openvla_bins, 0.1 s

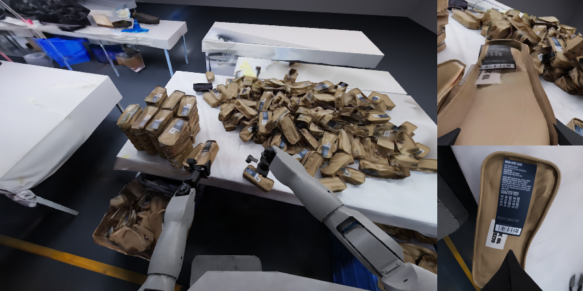R 246 164 912, -4 57 82, 50 -70 51, 0. L -77 93 879, 39 -63 67, 87 2 -49, 61. Base. Camera 926, 0 -60 -80

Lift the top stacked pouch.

128 128 128 128 128 128 0 128 127 127 128 128 128 58 128 128 128
